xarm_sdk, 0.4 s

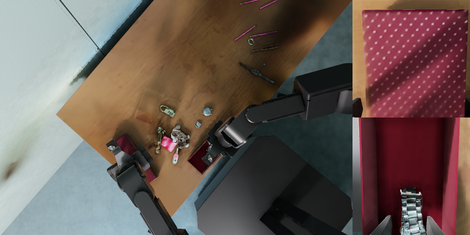R 380 -23 22, 1 35 -94, 100 -5 0, 31. L 566 195 16, 33 -8 -94, -23 -97 1, 86. Camera 482 59 981, 6 -7 -100, -76 -65 0
right.set_servo_cartesian([380.2, -22.8, 22.1, -179.7, -20.4, 86.8])
right.set_gripper_position(262)
left.set_servo_cartesian([566.0, 194.9, 15.7, 179.5, -19.6, -13.2])
left.set_gripper_position(729)

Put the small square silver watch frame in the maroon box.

right.set_servo_cartesian([400.6, -23.5, 72.2, -180.2, -17.0, 88.1])
right.set_gripper_position(259)
left.set_gripper_position(740)
